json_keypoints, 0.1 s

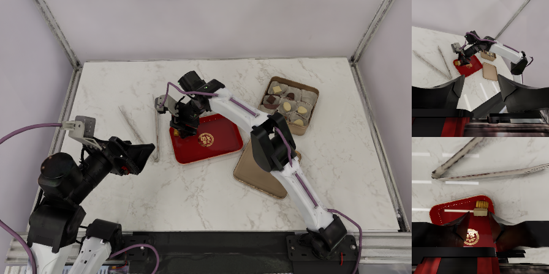R 396 119 35, -5 63 -77, 100 6 -2, 49. L 183 194 312, 85 -51 -13, -38 -78 50, 87. Camera -169 7 955, 50 3 -86, 0 -100 -3
{"right": {"points": [402.3, 43.0, 127.9, 362.1, 116.6, 35.5, 430.6, 120.8, 34.5]}, "left": {"points": [81.2, 254.4, 327.3, 162.9, 152.2, 338.4, 203.9, 235.1, 284.7]}}

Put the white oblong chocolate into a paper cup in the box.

{"right": {"points": [403.5, 43.7, 111.8, 363.3, 116.5, 18.8, 431.8, 120.1, 17.2]}, "left": {"points": [81.1, 254.5, 327.4, 162.8, 152.1, 338.5, 203.9, 235.0, 284.8]}}
